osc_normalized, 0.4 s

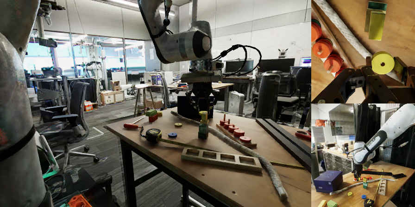R 630 74 90, 10 -3 -99, -41 91 -7, 36. Camera 46 -297 280, 64 74 -22, 75 -66 -3

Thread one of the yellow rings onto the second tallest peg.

[0.316, -0.349, -0.075, -0.002, -0.034, 0.009, 1.00]
